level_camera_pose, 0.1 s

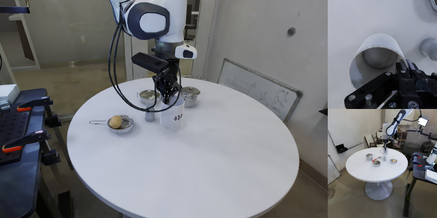R 19 329 581, -2 100 -1, -68 -1 74, 5. Camera 455, 2 53 85, 100 -4 0
R505582395498600499432499574005

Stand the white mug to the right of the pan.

R494582388499600499432500573000
